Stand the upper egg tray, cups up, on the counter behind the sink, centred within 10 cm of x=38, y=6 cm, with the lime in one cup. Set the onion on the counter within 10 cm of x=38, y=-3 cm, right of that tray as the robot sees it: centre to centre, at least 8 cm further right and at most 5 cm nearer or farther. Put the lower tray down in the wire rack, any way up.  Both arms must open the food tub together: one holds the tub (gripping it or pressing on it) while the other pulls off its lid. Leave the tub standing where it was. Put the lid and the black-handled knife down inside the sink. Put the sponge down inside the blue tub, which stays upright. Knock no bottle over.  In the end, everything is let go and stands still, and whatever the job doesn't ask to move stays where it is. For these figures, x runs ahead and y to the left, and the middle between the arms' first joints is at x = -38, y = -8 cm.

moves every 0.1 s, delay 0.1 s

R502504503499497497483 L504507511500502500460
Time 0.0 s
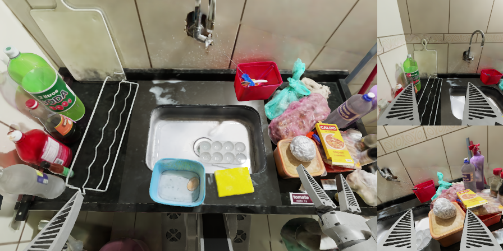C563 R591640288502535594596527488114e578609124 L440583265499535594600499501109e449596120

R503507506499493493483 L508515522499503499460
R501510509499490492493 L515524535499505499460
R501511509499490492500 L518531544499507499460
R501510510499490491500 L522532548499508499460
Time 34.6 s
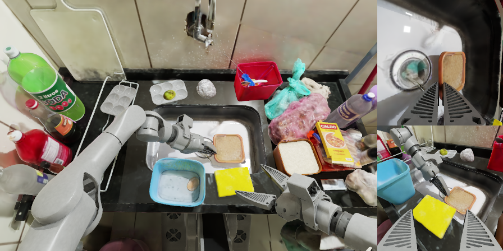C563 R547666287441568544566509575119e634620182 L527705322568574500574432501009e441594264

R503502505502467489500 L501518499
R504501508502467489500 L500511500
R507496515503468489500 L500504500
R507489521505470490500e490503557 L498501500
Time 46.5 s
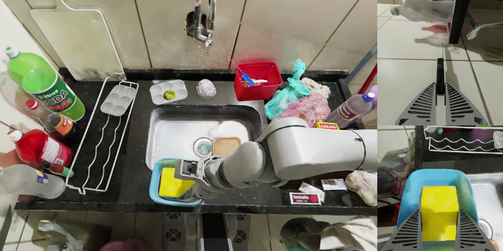C563 R493665282457590506509498600085e606584267 L364667209427504568506600500019e459590116

hold
R500500500500500500514 L514497501499506500490
R500500500500500500507 L528494502497511500490
R500487500 L546490500494518499490
R500474500e500471506 L560486501493523498490
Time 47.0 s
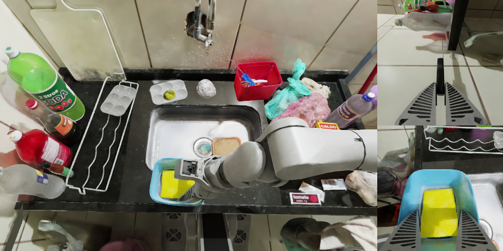C563 R493663282456590505509499600092e606581268 L374665210438507578506600496019e458584114

R504461501e503460506 L566484501493526498490e501455492
R506451505 L568484501492527498490e521468494
R524450505 L563485509493525498490
R543454502 L559487519493524497490
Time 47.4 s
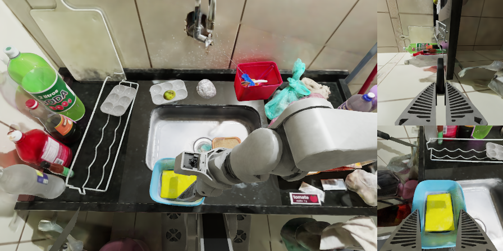C563 R499644282456590505508498600092e614569265 L404658213476519595503598481019e461571112

R559469503500501500500 L543488541495516498490e515499499
R567483504499501501500e560490460 L530491557497508499490e513509500
R568492504e558495453 L519489568499505499490
R560489505500501502500 L512489570499505500490
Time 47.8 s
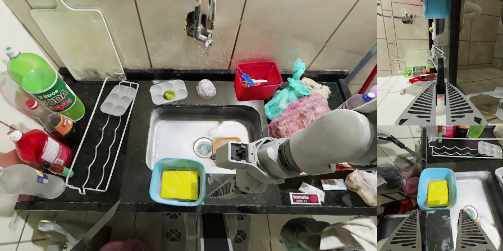C563 R524637283455589504508499600092e631564253 L415657235489526596502596474019e463573112

R549491504 L512490571499506500490
R541493502 L512490572500506500490e482538508
R529495501499501501500 L512490572500506500490e479544512
R520497501 L512488573500505499490
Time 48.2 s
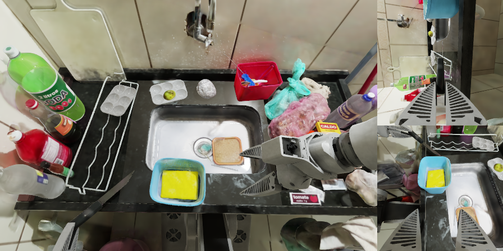C563 R538634284454589504508500600092e642565241 L420656261496530595500595470019e454586116

R509498500 L513488573500505499490
R502499500 L514488573500506500490
L517488573500506500490
L520489573499506499490
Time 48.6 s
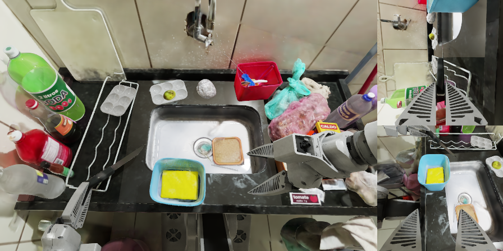C563 R540634284454589504509500600092e644565238 L424656285502534594499594466019e442601126

L528491569498507498490
L533494565497508498490
L543499556493511494490
Re502496496 L549501550489514491490e452513569
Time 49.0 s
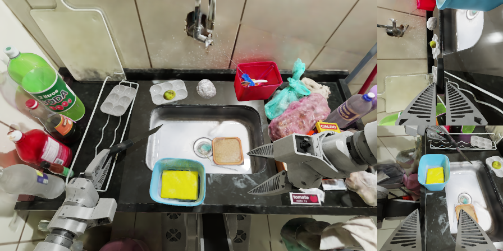C563 R540634284454589504509500600092e644565238 L438657309515541590500591458019e427615147

Re502495496 L554504543488515492490e456505570
R500496503 L556506537488514493490
L557506534488513492490
L556505534489513492490
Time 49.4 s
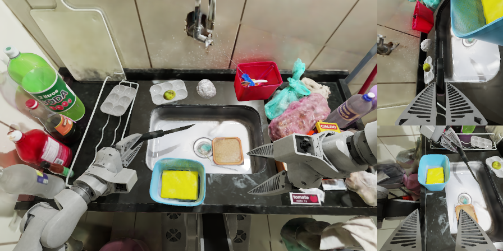C563 R540634284454589504508500600092e644564237 L466663324542555572501579439019e414619179

L555505535489513492490e487495577
L554504536489513491490e493492580
L548510537488512492490
L546515538488512492490
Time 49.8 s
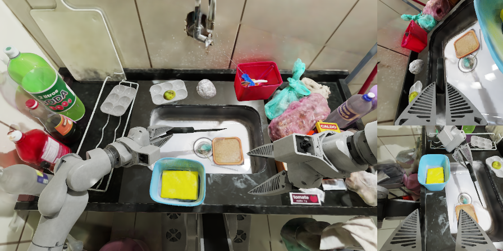C563 R540634284454589504508500600092e644564237 L488671332559561553497567426019e413619204

L537526538490505493490
L528536537491499495490
L522545528491497496490e525501542
L517544525493497496490
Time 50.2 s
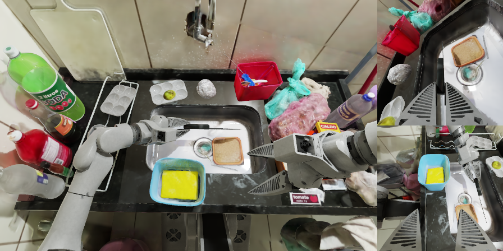C563 R540634284454589504508500600092e644564237 L500688344565564541499554416019e422620228

L510536520494497497490
Re502495497 L509529515495498498490
Re502495497 L507522510497499498490
R499496504 L505519506
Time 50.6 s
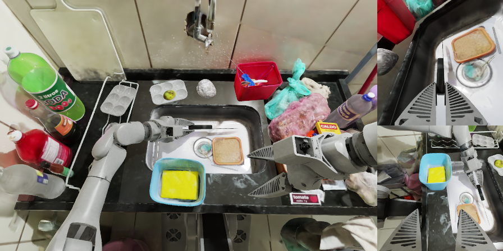C563 R540634283454589503508501600092e644563237 L504702349566565538503548412019e430619239

L503517503
R500503498 L502516501
R500502498 L501509500
L500504499
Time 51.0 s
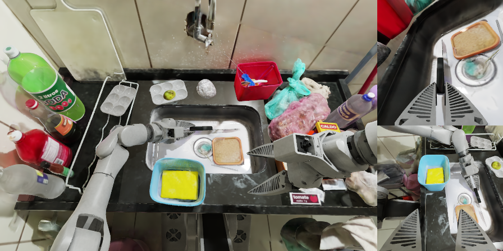C563 R540634284454589504509500600092e644563237 L504707350567564538504548412019e433618243

hold
hold
hold
hold
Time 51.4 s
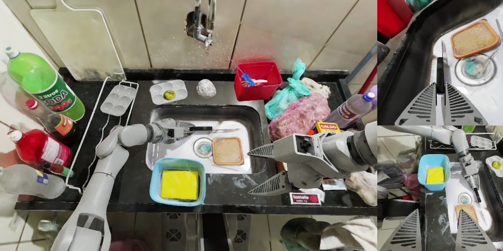C563 R540634284454589504509500600092e644562237 L504707350567564538504548412019e433617243

hold
L500501500500500500519
L500501500500500500519
L501499500500500500514
hold
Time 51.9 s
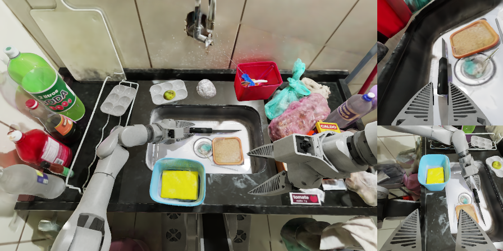C563 R540634284454589504509500600092e644562237 L504708350567564538503548412036e433618242

L493492496
L484487491
L475477487
L470471483
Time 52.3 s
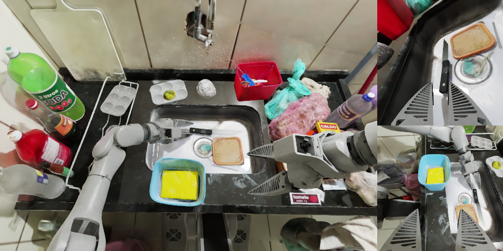C563 R540634284454589504509500600092e644562237 L498700347567564538504548413036e427617236

L471462484
L473457486
L479455490
L482456493
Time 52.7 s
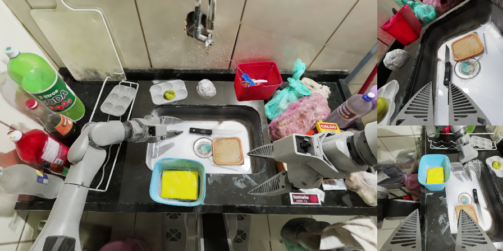C563 R540634284454589504509500600092e644562237 L489684343567564538504548412036e418615229

L487462495e480479493
L489468496e481477496
L488476499
L492481500
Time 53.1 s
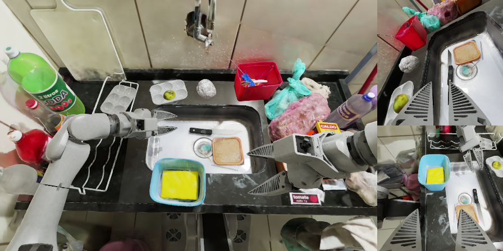C563 R540634284454589504509500600092e644562237 L484671342567564538503548412036e412609227

L497490499
L499495500e495492500
L500497500e496493501
L499497501
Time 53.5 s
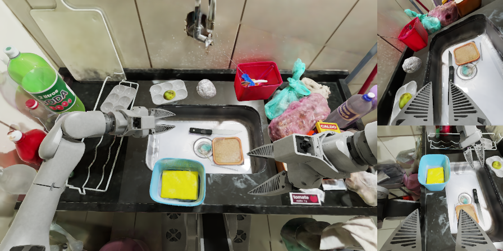C563 R540634284454589504509500600092e644562237 L484670341566565537503548412036e411607226

L501497501
L501497500
hold
hold
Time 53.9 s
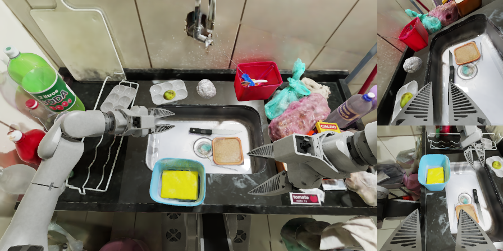C563 R540634284454589504509500600092e644562237 L484669341567564538503548412036e410606226

hold
hold
hold
hold
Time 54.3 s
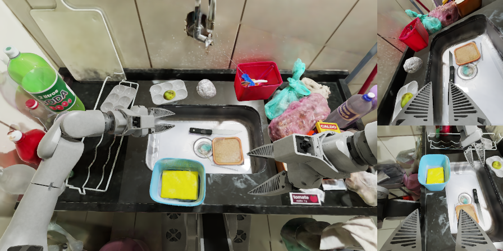C563 R540634284454589504509500600092e644562237 L484669341567564538503548412036e410606226

hold
hold
hold
hold
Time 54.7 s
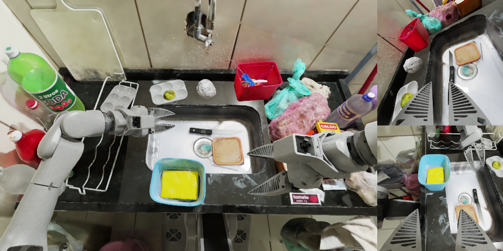C563 R540634284454589504509500600092e644562237 L484669341567564538503548412036e410606226

hold
hold
hold
hold
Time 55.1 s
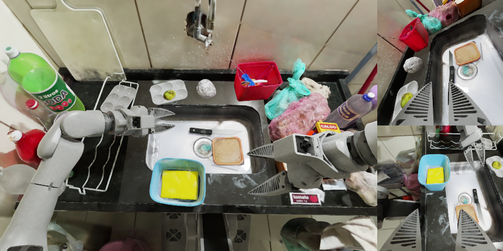C563 R540634284454589504509500600092e644562237 L484669341567564538503548412036e410606226

done
